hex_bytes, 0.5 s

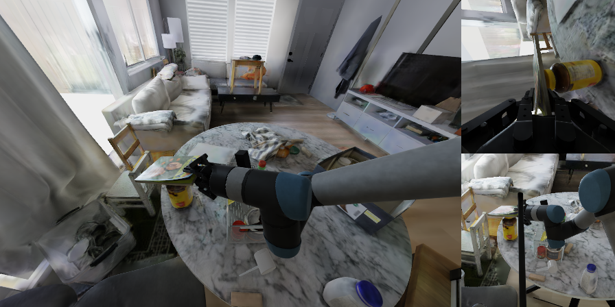R -98 314 287, -79 37 49, 28 93 -26, 21. Camera 517, 3 63 78, 100 -5 0

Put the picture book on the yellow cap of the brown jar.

800808804800800800FEC
